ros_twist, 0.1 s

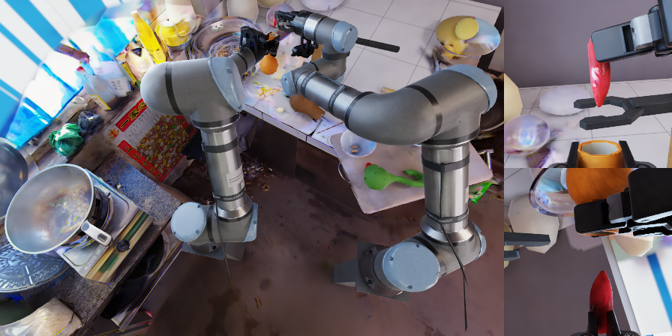R 758 164 355, 62 75 -23, -70 66 28, 11. L 746 183 272, 89 -40 -21, -41 -91 -3, 34. Camera -108 3 973, 38 19 -91, 21 -97 -11

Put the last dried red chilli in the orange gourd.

right_twist: {linear: {x: 0.001, y: 0.001, z: -0.013}, angular: {x: 0.00, y: 0.00, z: 0.00}}
right_gripper: {position: 0.000}
left_twist: {linear: {x: 0.000, y: 0.000, z: 0.000}, angular: {x: 0.00, y: 0.00, z: 0.00}}
left_gripper: {position: 0.000}
